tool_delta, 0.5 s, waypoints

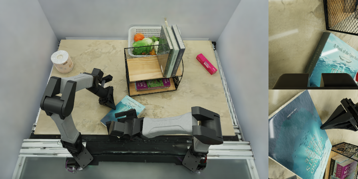R -1 845 312, -22 74 63, -18 -67 72, 68. L -109 900 378, 65 74 -16, 74 -67 -9, 0. Camera 939, 0 87 49, 100 -1 0

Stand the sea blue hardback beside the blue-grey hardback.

R530569500508511521499 L511487496501499500500
